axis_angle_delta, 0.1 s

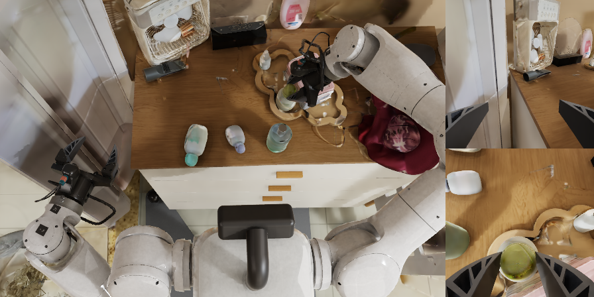R 452 -144 85, 1 47 -88, 100 -3 0, 38. L 295 359 117, 93 -27 -26, -28 -96 2, 90. Camera -16 60 1083, 29 -1 -96, -2 -100 1

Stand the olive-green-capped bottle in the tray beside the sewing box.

right position: 0.0 0.0 -0.1; rotation: -0.70 -0.71 -0.02 0.6; gripper: 5.1
left position: 0.0 0.0 0.0
